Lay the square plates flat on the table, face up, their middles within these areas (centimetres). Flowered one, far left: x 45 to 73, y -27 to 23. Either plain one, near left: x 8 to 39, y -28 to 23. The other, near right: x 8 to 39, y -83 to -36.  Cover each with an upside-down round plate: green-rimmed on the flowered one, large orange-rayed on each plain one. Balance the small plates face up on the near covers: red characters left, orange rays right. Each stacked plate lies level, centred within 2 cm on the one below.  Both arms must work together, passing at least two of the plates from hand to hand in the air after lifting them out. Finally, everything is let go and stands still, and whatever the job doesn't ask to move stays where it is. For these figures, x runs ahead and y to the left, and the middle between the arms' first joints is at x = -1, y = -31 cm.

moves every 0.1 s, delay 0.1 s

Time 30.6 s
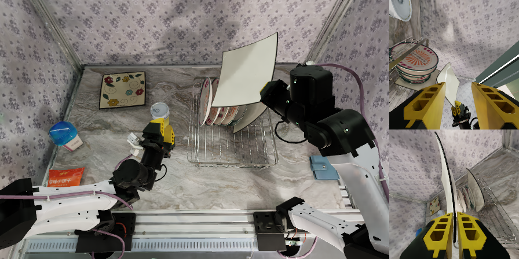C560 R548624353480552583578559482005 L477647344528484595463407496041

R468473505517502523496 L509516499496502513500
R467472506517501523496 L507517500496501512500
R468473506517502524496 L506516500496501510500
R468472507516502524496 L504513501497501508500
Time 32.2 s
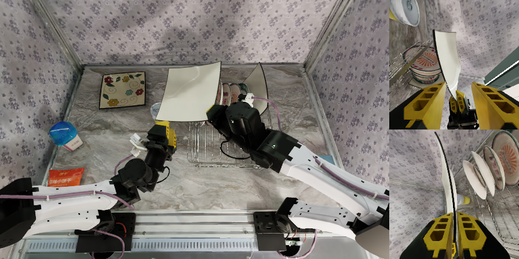C560 R513646352455542579557581489005 L479652343531492595475403499041

R493471505510503512496
R493470505509503512496
R492470506509503513496
R494467506510503513496
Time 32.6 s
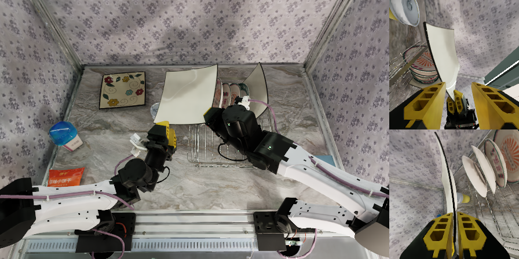C560 R511648352454543578557581489005 L479652343531492595475403500041

R495466507510504513496
R497464507510504513496
R497463507510504513496
R498463507510504512496
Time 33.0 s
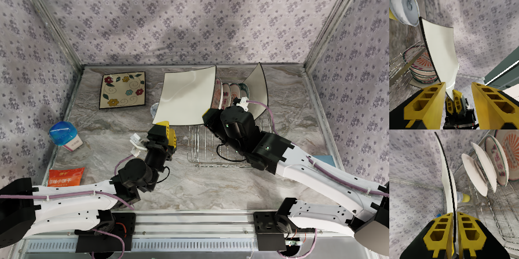C560 R510649352453543577557582489005 L479652343531492595475403499041

R498464507510504512496
R498465506509503511496
R498468505508502510496
R498472503507501509496
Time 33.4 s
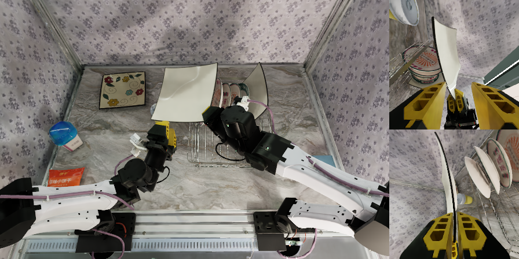C560 R510646353454537581553584491005 L479651343531491595474403499041

R499476502506501507496
R499480501505500506496
R500485500503500504496
R499491500
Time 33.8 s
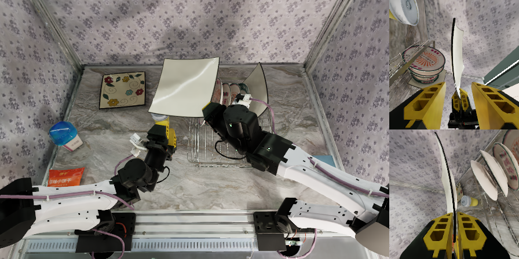C560 R510641353453531583548587495005 L479651343531491595474403499041

R499496500
R499498500
hold
hold
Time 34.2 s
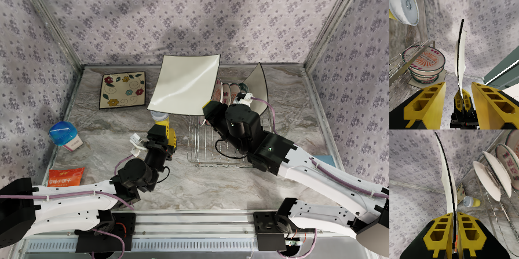C560 R510640353453530583547588495005 L479651343531491595474403499041

R500502499
R500503499
R500504499
R500504499
R500504499
R500504499
R500504499 L505496506502498497500
R500504499 L509491512504496494500
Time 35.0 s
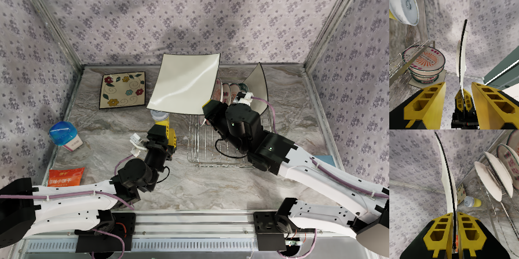C560 R510639353452529583547588496005 L480651343530491595474404499041

R500504500 L511492518503497495500
R500503500 L508492520502499497500
R500503500 L503491521502499498500
R500503500 L504494521
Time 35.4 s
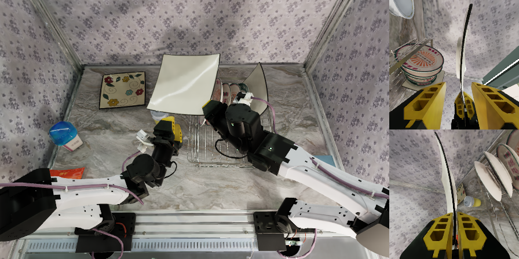C560 R510640353452530583547588495005 L483650349527488596471404496041

L505498514
L506499512
L505499511
L505499512
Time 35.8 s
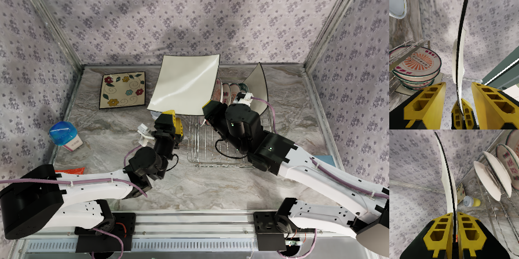C560 R510640353453530583548588495005 L484649353527488596471404496041

L505500511
L505500510
L505501510
L504502510
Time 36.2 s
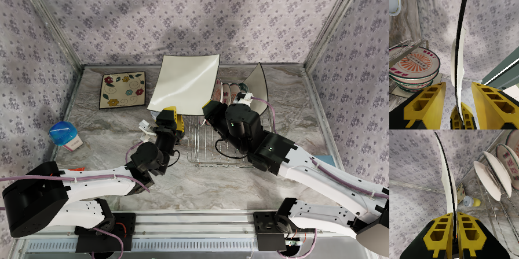C560 R510640353453530583548588495005 L485648356527488596471404496041

L503501510
L503501509500501500500
L502501507
L502503505
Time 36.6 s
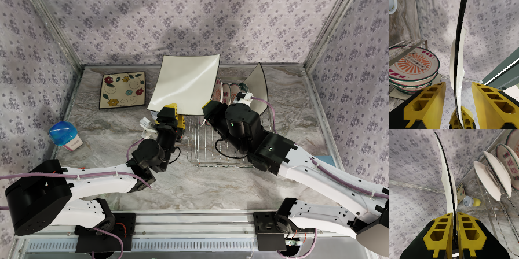C560 R510640353453530583548588495005 L486648357527488596471404496041

L501502504
L501501504500501499460
L501501503500501499460
L500501503500501499480
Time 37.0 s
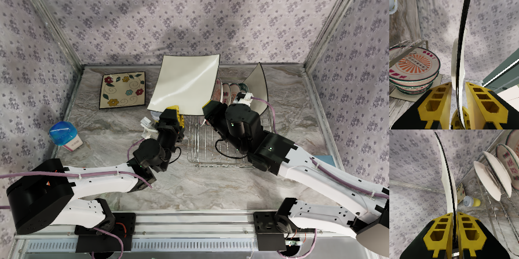C560 R510640353452530583547588496005 L486649358527488596470405497005

R500502500 L500499502
R500502500 L500499502
R500502500 L499499502
R500502499
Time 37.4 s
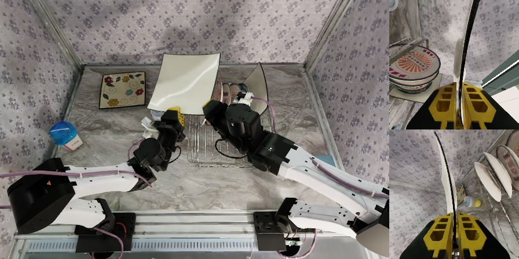C560 R510639353453530583548588496005 L486649358528488595469405497004

R499502499
R499502499
R499503499
R499502499
R500502499
R500502500
R500502500
R500502499
R499502499
R500502499
R500502500
R500502499
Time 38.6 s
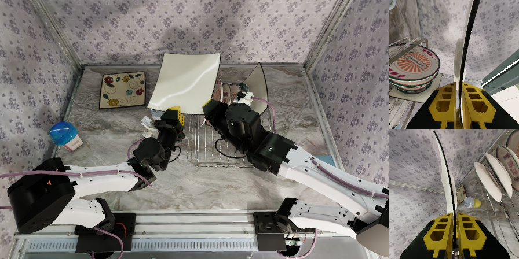C560 R510639354453529583547588496005 L486649358528488595470405497004

R500503499499499499520
R500502499499499499520
R500503500500499499515
R502504500 L502498497499501495497
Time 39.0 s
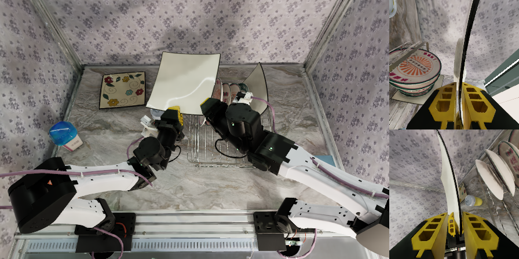C560 R509639353451530582545589495024 L486650359527488595475403495004

R502504500501501497500 L502498497499501495497
R502504500 L502497497499501495497
R505504496500501497500 L502498498499501495497
R509503493500502496500 L501497498499501496497
R515502485499502496500 L501496498500501496497
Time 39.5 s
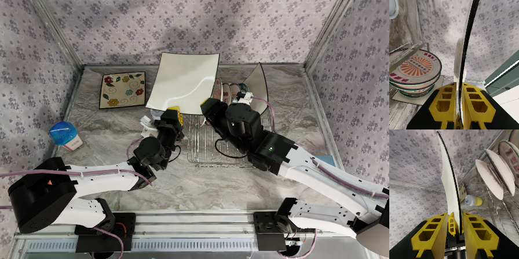C560 R509639353451529582545589495024 L485650359527489596474404496004

R520500478499502495500 L501496498500501497497
R526496471500503495500 L501496498
R529495469500504495500 L501496499
R535510478504508489500 L498500500498503503497
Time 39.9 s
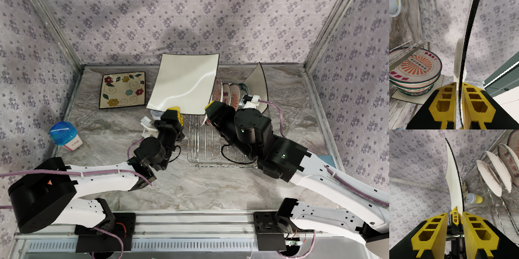C560 R514631343449525582544590500024 L486651359527490596473404498004

R539525489507512484500 L495505501495506508497
R540543504508514478500 L487506501492509512497
R538552513508515475500 L481506500491512514497
R530542515507513479500 L483508499491511512497
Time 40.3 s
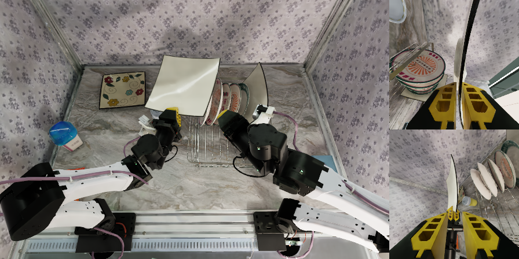C560 R522639341458527587555584501024 L482650360531497595480402504004

R531535516509513481509 L480513496489513514497
R533530517510513483509 L478518493486515516497
R533529516510513484505 L477516493487514515497
R534530515509513483500 L473509488488514514497
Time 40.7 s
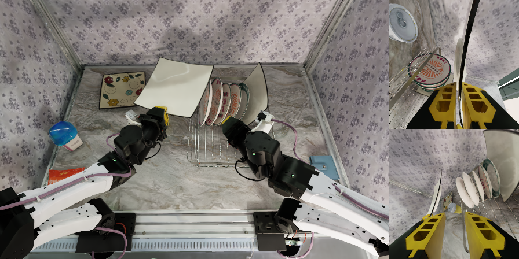C560 R530649345471527592568573500032 L471653360538512592491402516004

R534529514509513483500 L473504485488515515497
R533527513509513484500 L475499485490515514497
R533526511509513484500 L473492482492514513497
R533525510508513484500 L473491478493514514497
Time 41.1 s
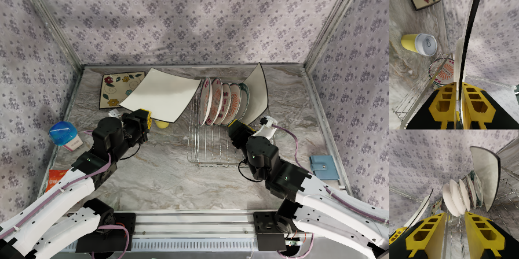C560 R537657348483524596578563498032 L460655357542529586504405530004

R535527510508513484500 L470491475492514514497
R534527510507513484500 L470490471493514514497
R531527509505512485500 L471490469493514514497
R529523509505512486500 L474492465493514514497
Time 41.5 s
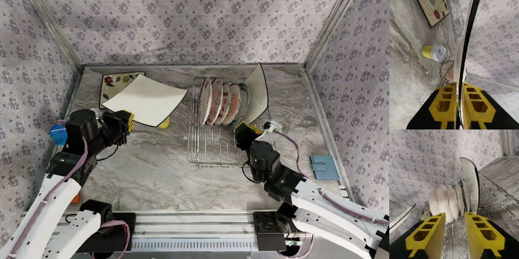C560 R545664350495519598584553494032 L446652352541542581516409539004

R523518506504509489500 L486494471495514510497
R520517507502508490500 L488496468496514510497
R518517508501507491500 L487496465496515510497
R518520511500508490500 L480493461496514511497
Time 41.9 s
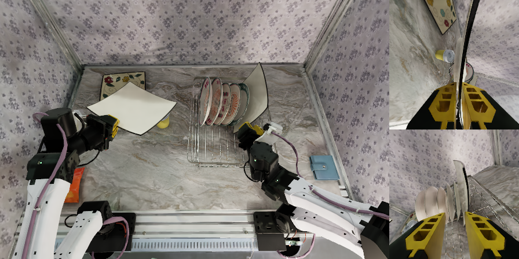C560 R549668354503517599588546490032 L436652345540553575527415545004

R515522505498506491500 L478495460498514512497
R512518500498505493500 L483502459497517511497
R511513496498504496500 L492509463496519507497
R511513496498504496500 L498520473498520502497
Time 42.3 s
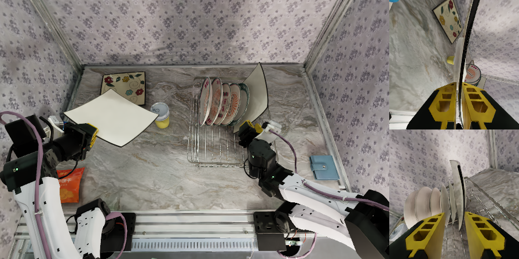C560 R550671356506517598590542487032 L421651334530561573542423548004

R511515496497504495500 L502528483502521497497
R511515496497504496500 L501533490505520494497
R511515496497504496500 L503538497506518490497
R511515496497504495500 L506538503508516487497
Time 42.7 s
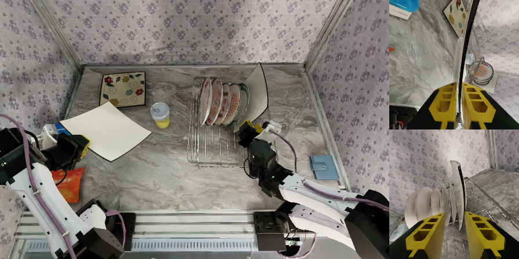C560 R550670356506517598590542487032 L416661332535564568549425545004

R511515496497504495500 L508535507510514485497
R510513496498503496500 L508522508512510487497
R507507498499502497500 L508518510513508487497
R503502499 L509516511513506485497
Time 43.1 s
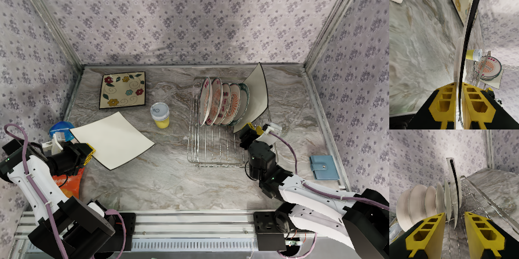C560 R553674355509519598591539484032 L414675334545561565549422539004

L511517510511505483497
L511514508509504483497
L512505506509503484497
L514502504508503484497
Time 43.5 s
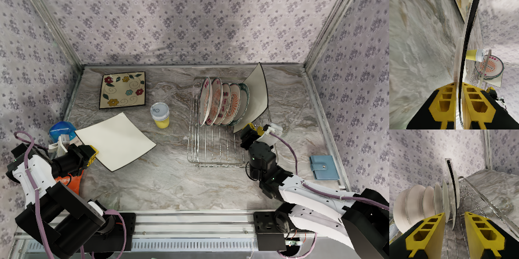C560 R553674355510519598591538484032 L413683336550557565547419535004

L516501501506502482497
L518501499504502482497
L519501498503502481497
L519500498503501481497
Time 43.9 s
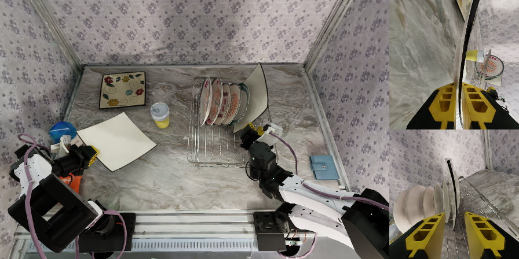C560 R553674355510519598591538484032 L413686337552555565545417534004

L520500498503501481497
L520499497503501481497
L519496497503501481497
L519493497503501482497
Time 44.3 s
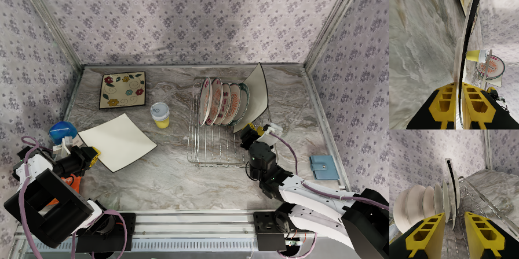C560 R553674355510519598591538484032 L413689338554554565544417534004

L519491497503501483497
L520490496504500483497
L519490496503500483497
L519490495503500483497
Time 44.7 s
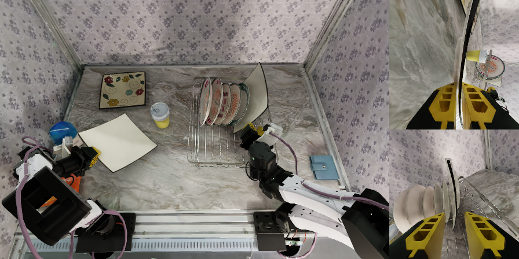C560 R553674355510519598591538484032 L414690338555553565542416533004

L518489496503501484497
L516489497502500486497
L514490497501500488497
L510491498501499490497
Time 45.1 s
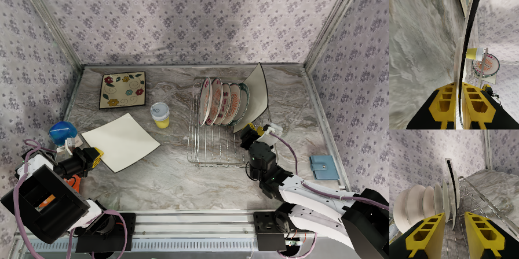C560 R553674355510519598591538484032 L416689337559548565536412531004

L506493499501499493497
L504495500501500496497
L502498500
hold
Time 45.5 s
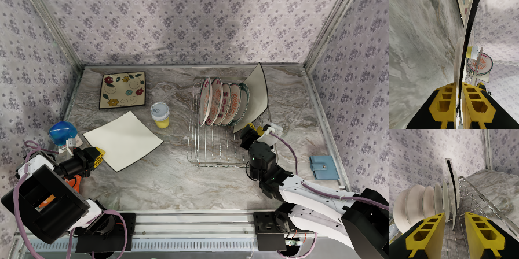C560 R553674355510519598591538484032 L418687337562543566530410530004

hold
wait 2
R499500506503500501500 L496513498500501502497
R499500513507499502500 L494525496501503503497
R500502520506499501500 L494532496501502503497
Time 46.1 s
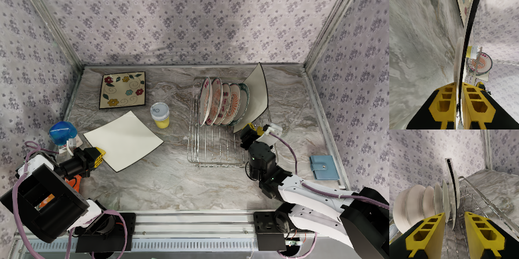C560 R553676356510518598591538483032 L419689337563542565529409531004

R500499525505498501500 L493531499501501504497
R498490525506498503500 L493523501502500506497
R496487525506497503500 L493519502502500505497
R494484523506497503500 L494515501502500505497
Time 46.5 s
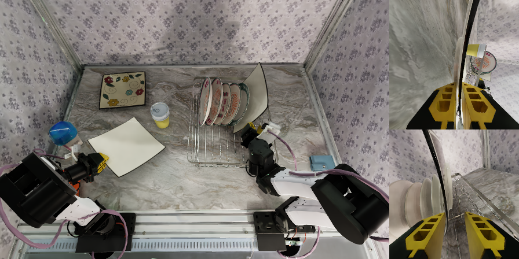C560 R556682362512520597592535481032 L419697336564542564528409531004

R494483521505498503500 L495513501501500503497
R495484516505499503500 L495509501500499503497
R495485512505499503500 L495506501500499503497
R495485511505499502500 L494511498493499508497
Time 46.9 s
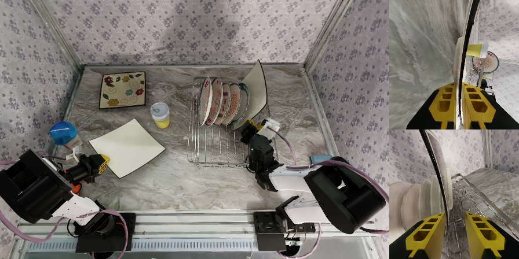C560 R556682364512520597592536482032 L418699336564542564529409530004

R495485510504499502500 L492517496486498513497
R494485510504499502483 L489523494480497518514
R493484510504499502483 L487526493477497522509
R495485510504500502476 L484531491473497526516
